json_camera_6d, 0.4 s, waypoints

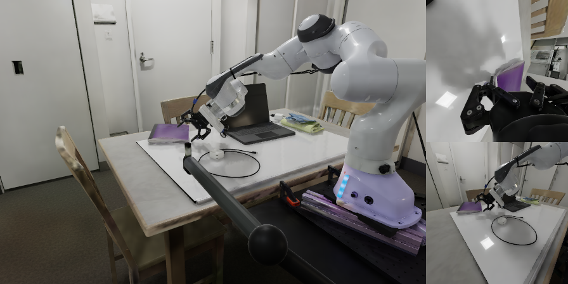R -133 -36 1310, -75 61 24, -66 -70 -27, 87. Camera 494, 0 -93 -37
{"arm": {"position": [-0.133, -0.036, 1.310], "rotation": [-0.006, 0.363, -0.932, -0.657, -0.704, -0.270], "gripper": 0.087}}

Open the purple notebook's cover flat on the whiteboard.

{"arm": {"position": [-0.151, -0.040, 1.318], "rotation": [-0.025, 0.363, -0.931, -0.637, -0.724, -0.265], "gripper": 0.084}}
